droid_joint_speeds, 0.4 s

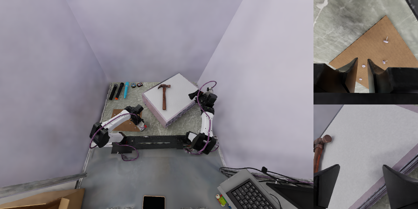R joints -24 62 51 -12 -31 21, 341 -351 252, 93 15 -33, -4 -85 -52, 87. L joints -39 73 51 -65 11 98, 165 170 85, -9 -19 -98, -68 73 -8, 19. Camera -170 18 977, 51 -3 -86, -2 -100 3

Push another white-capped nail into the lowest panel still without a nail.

[0.00, 0.00, 0.00, 0.00, 0.00, 0.00, 0.00, -0.33, -0.12, -0.43, 0.30, -0.07, -0.03, 0.78]
